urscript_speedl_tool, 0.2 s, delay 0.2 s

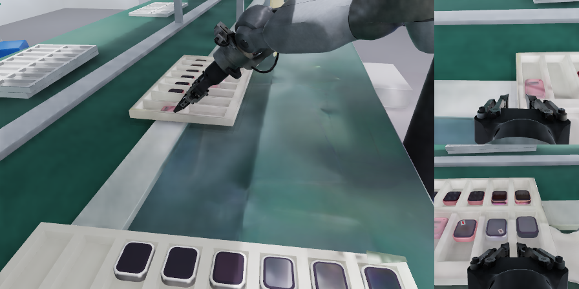R 70 395 1168, -78 61 16, 21 0 98, 14. L -106 361 759, -70 69 14, 20 0 98, 33. Camera 425, -1 54 84, 100 1 0

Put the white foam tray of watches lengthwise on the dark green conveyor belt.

speedl(in_tool([0.000, 0.000, 0.000, 0.00, 0.00, 0.00]), a=5) # right
rq_move(255) # right
speedl(in_tool([-0.094, -0.006, -0.089, 0.01, 0.11, 0.02]), a=5) # left
rq_move(157) # left
